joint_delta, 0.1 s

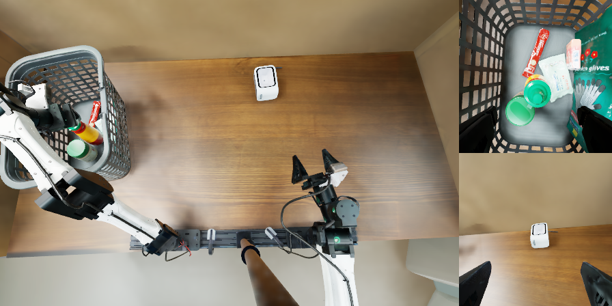R joints 0 0 0 0 -14 12, 242 -212 197, 97 23 0, 23 -96 -18, 102. L joints 44 122 131 -78 11 26, 368 562 229, 39 10 -91, 26 -97 1, 85. Camera 43 34 905, 29 1 -96, -2 -100 -2

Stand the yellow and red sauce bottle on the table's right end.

L497487421567498497499
